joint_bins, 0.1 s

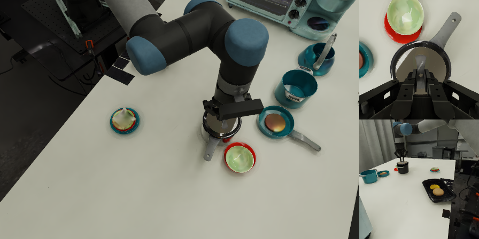R joints -196 -43 53 -101 -90 23, 806 -86 127, 1 0 -100, -62 -78 0, 12. Camera 930 -405 730, -31 33 -89, 75 66 -1

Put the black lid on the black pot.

128 128 128 127 128 128 0
